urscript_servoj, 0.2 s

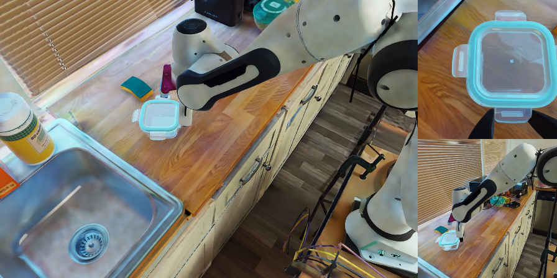R joints 6 16 -10 -116 6 139 13, 618 -25 240, 8 4 -100, 43 -90 0, 47. Camera 282 473 984, 26 -50 -82, -89 -46 0
servoj([0.1098, 0.2772, -0.1673, -2.0265, 0.1054, 2.4215, 0.2212])
rq_move(113)

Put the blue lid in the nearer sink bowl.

servoj([0.1175, 0.2303, -0.1722, -1.9857, 0.0859, 2.3341, 0.2417])
rq_move(247)
